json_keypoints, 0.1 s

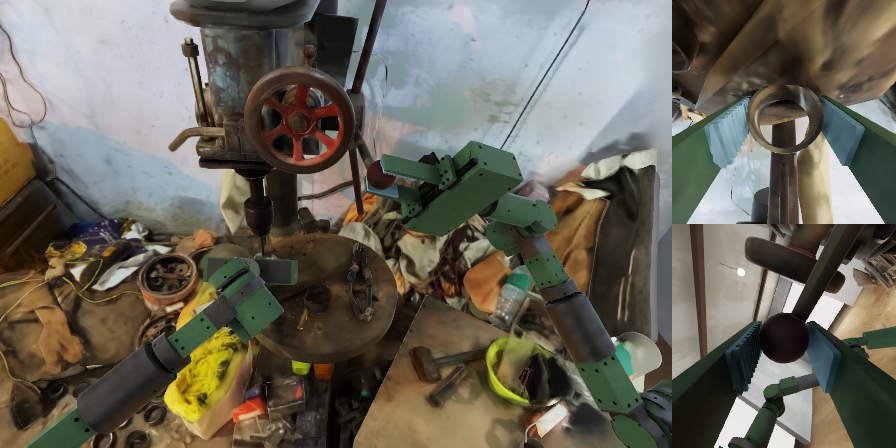R 489 127 680, -9 94 33, 34 34 -88, 37. L 652 307 352, 70 -8 -71, 11 99 0, 55. Camera 110 236 918, 77 -11 -63, -10 -99 4
{"right": {"points": [499.4, 14.4, 640.1, 479.1, 117.3, 705.0, 498.6, 136.8, 654.8]}, "left": {"points": [568.4, 316.3, 437.4, 656.5, 344.4, 352.1, 648.2, 269.6, 352.1]}}

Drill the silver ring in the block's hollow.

{"right": {"points": [497.4, 14.8, 682.3, 494.5, 118.1, 747.4, 499.9, 134.7, 705.5]}, "left": {"points": [568.5, 315.5, 436.2, 653.5, 323.5, 350.1, 649.7, 289.1, 350.1]}}
